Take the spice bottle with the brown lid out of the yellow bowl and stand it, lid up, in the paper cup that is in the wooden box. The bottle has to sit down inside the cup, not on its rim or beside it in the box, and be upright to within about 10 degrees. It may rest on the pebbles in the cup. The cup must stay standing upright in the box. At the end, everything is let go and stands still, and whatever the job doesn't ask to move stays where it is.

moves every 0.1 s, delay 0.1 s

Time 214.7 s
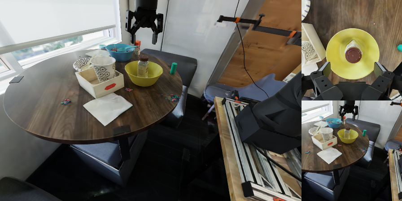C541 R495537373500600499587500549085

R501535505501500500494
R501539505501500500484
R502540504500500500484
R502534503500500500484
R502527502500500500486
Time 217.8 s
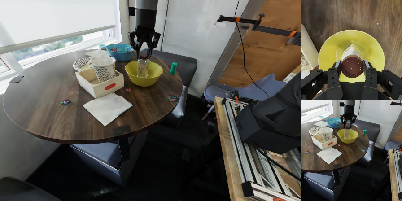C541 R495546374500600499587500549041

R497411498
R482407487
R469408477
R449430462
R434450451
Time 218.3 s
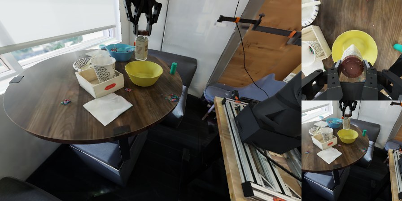C541 R490521371500600499587500549041

R426475445
R423493443
R430503448
R437508453
R451509464
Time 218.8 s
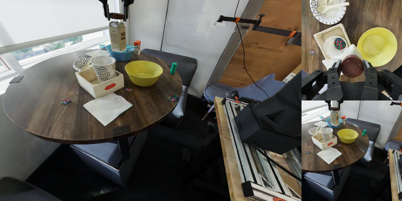C541 R469515355500600500587500549041

R463509472
R476507482
R485505489
R492504494
R496503497
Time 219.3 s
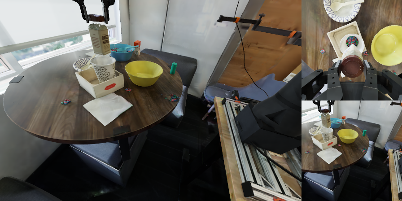C541 R460516348500600500587500549041

R498503499
R499502499
R499502500
hold
hold
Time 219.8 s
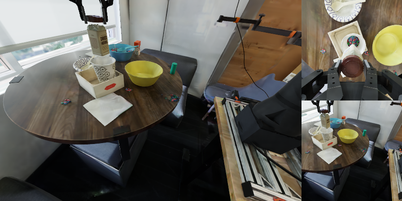C541 R460517348500600500587500549041

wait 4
R499503505
R497507510
R496523513
R496538515
R497554512
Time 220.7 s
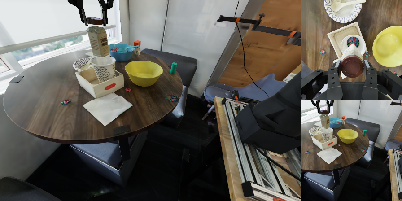C541 R459520350500600500587500549041

R499566509
R500567505
R501563503
R501551502
R502540502
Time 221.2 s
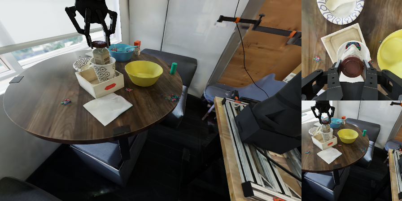C541 R458538352500600500587500549041

R502530502
R502523502
R502516502
R501510501
R501507501
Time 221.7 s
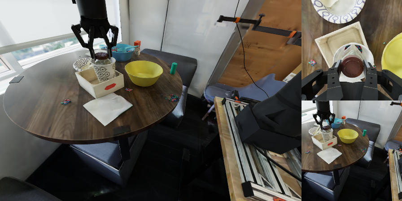C541 R458545352500600500587500549041

R501504501
R502503501
R502503501
R502502501
R501502501
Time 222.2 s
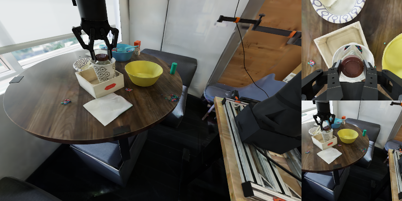C541 R458546352500600500587500549041

hold
hold
hold
hold
R500499500500500500514
R500498500500500500511
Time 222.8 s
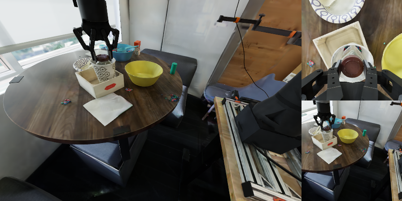C541 R458546352500600500587500549041

R500493500500500500511
R500488500500500500511
R500474500500500500540
R499459500500500501531
R499448500500500501533
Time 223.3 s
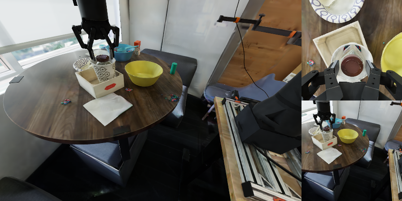C541 R459544352501600499587500549052

R499440500501500501533
R499446500501500501523
R499453500501500501509
R500466500
R500477500
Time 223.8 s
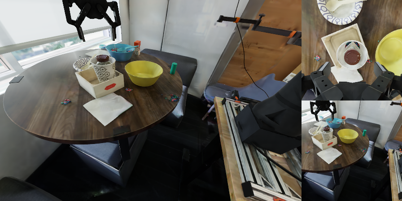C541 R458530352500600500587500549085

R500485500
R500489500
R500492500
R500493500
R500495500
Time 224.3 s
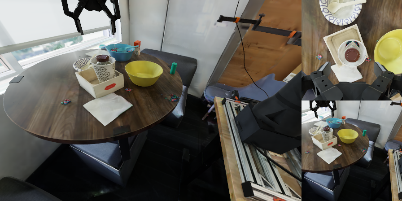C541 R458527352500600500587500549085

R500497500
R500500499
R499501499
R499502499
R499502499
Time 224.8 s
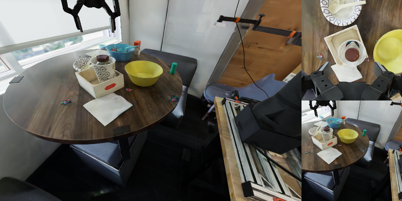C541 R458526352500600500587500549085

R500502500
R500502500
R500502500
R500502500
R500502500
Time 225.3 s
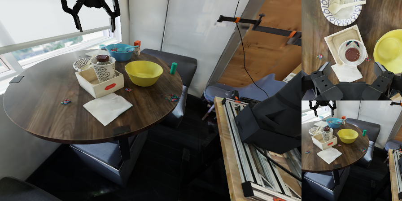C541 R458526352499600500587500549085

R500502500
R500502500
hold
hold
hold
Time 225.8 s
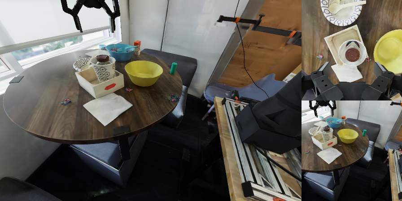C541 R458526352500600500587500549085

done
